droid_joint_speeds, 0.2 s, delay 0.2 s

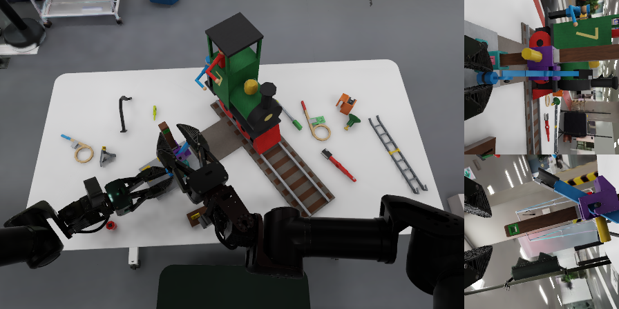R joints -52 -31 94 -112 128 22 49, 458 128 282, 82 57 4, -56 79 25, 39. L joints -69 53 -142 -75 70 -60 -10, 431 174 64, 52 -82 -25, -85 -53 -3, 17. Camera 161 -12 856, 39 1 -92, 0 -100 -1

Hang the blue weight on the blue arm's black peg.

[0.00, 0.00, 0.00, 0.00, 0.00, 0.00, 0.00, 0.57, 0.04, -0.04, 0.02, 0.04, 0.02, -0.01, 0.00, 1.00]
